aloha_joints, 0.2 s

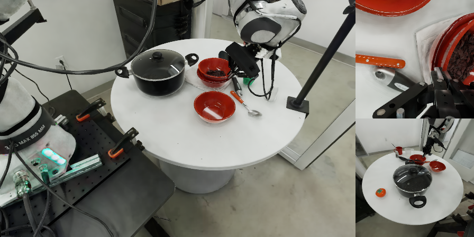R joints -24 60 5 -72 23 121 -30, 687 -156 89, 0 44 -90, 9 89 44, 3. Camera 62 -456 574, 46 47 -76, 69 -73 -3
[-0.415, 1.053, 0.089, -1.260, 0.399, 2.120, -0.521, 0.03]

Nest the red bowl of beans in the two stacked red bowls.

[-0.431, 1.066, 0.115, -1.273, 0.423, 2.165, -0.561, 0.00]
